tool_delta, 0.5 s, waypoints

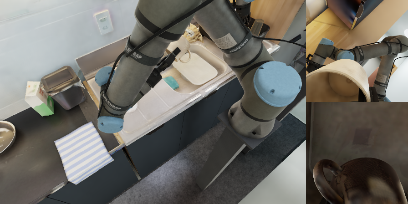R 516 669 998, 22 95 -21, 69 0 72, 77. L 66 454 580, 73 -35 59, 23 -68 -69, 7. Camera 800, -5 80 59, 100 6 0

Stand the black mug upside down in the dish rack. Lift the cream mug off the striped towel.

R520500565500500500464 L500500500500500500493
